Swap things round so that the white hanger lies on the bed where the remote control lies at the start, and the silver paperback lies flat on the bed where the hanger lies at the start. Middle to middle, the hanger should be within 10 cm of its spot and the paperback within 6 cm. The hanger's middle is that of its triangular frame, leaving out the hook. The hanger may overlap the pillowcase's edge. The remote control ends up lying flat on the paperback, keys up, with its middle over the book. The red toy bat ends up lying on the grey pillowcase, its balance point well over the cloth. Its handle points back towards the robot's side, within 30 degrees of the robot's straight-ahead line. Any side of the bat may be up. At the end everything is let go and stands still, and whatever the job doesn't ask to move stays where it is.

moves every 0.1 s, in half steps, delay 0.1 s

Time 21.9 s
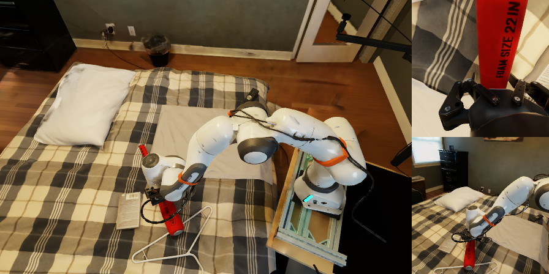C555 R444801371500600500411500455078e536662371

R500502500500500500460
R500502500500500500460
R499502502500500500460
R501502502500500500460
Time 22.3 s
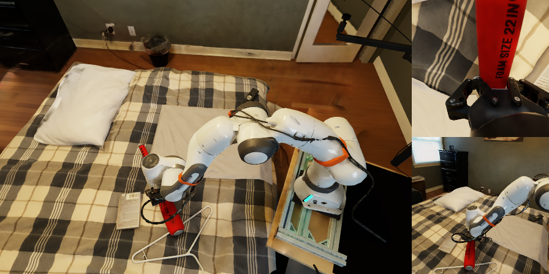C555 R444801371500600500411500455052e536662370

R501502502500500500460
R501502502500500500460
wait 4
R498484501
R498466501
R498430501
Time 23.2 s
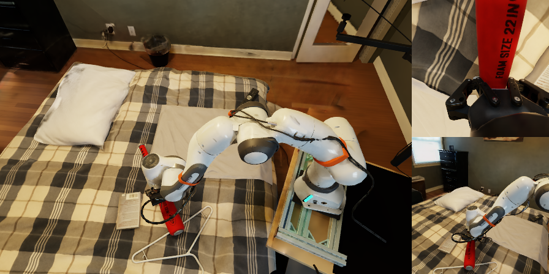C555 R444801371500600500411500455052e536661370

R500396500
R502386499
R506390498
R510424497
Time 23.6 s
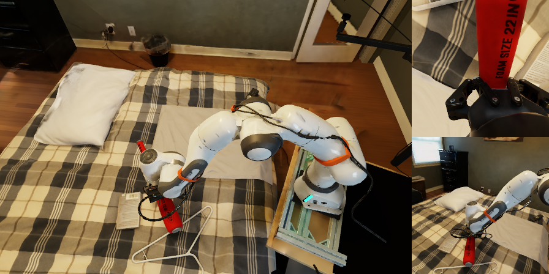C555 R442791371499600500411500455052e538656370

R512456497
R510480497
R505490497
R501492498
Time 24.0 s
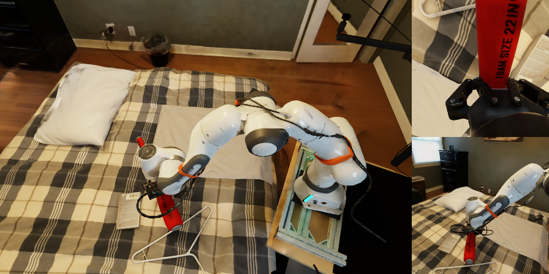C555 R444784371500600500411500455052e540650370

R497488497
R495488497
R497488497
R499492496
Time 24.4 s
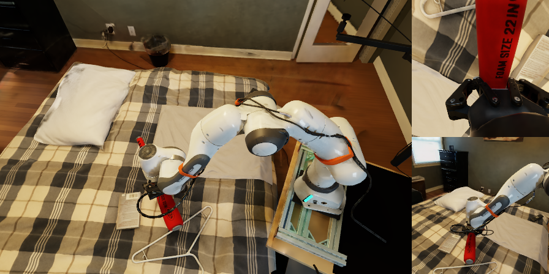C555 R444784371500600500411500455052e540650370

R501496498
hold
R501502498
R501502498
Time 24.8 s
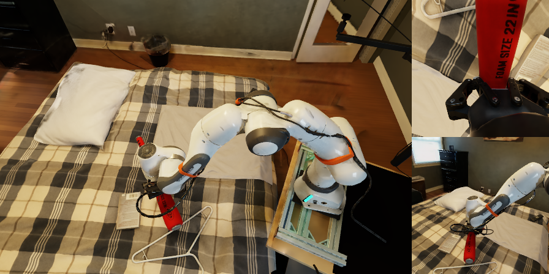C555 R444783371500600500411500455052e541649371

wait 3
R504500509500508500490
R509500520500516500490
R518500545500532500490
R526498566502544499490
R531496579502554501490
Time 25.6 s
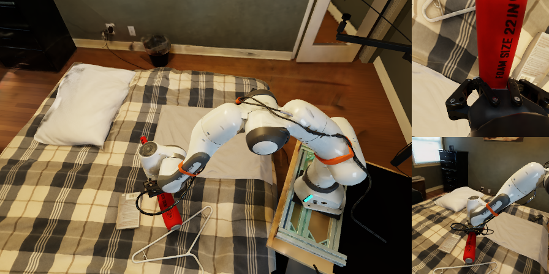C555 R446783375501600499407501464052e541648372

R534494582502558501490
R533492580503560503490
R532492581503560503490
R531494579505560505490
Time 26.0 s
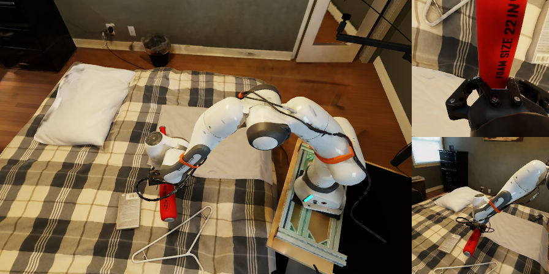C555 R451783385503600498401502487052e542646374

R531494579505560505490
R531496579505562505490
R531496579505562505490
R530494581505562505490
